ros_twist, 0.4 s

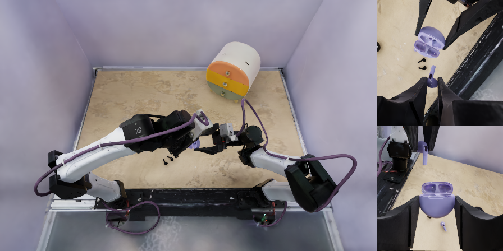R 174 -22 225, -12 98 13, 97 9 24, 49. L 137 29 279, 36 -46 -81, -85 -52 -7, 16. Camera -156 15 951, 49 -1 -87, 0 -100 1

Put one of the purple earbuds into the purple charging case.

right_twist: {linear: {x: 0.000, y: 0.000, z: 0.000}, angular: {x: 0.00, y: 0.00, z: 0.00}}
right_gripper: {position: 0.007}
left_twist: {linear: {x: -0.001, y: -0.001, z: -0.004}, angular: {x: -0.01, y: 0.01, z: 0.00}}
left_gripper: {position: 0.009}
